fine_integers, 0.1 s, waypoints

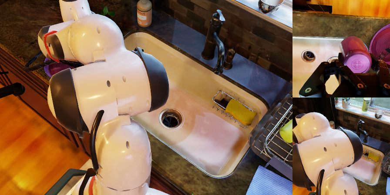R 305 481 145, 0 3 -100, -7 100 3, 62. Camera -97 -155 1084, 40 35 -85, 66 -75 0
30525,48095,14485,-1053,31365,434,6225

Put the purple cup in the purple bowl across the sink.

31044,50828,14847,-648,31382,8,2176
